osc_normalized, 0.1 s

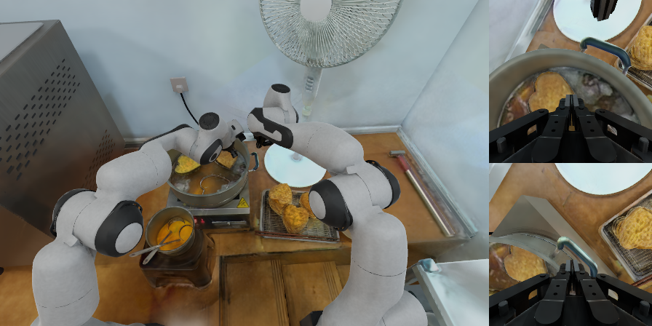R 713 -156 388, 10 21 -97, -71 -67 -21, 2. L 686 -28 390, 40 -18 -90, -84 -47 -28, 1. Camera -58 -64 1201, 63 -2 -77, -6 -100 -3

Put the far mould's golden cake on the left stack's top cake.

[0.007, 0.059, -0.001, -0.017, 0.003, -0.074, 1.00, 0.074, 0.070, -0.002, 0.047, -0.038, -0.131, 0.99]
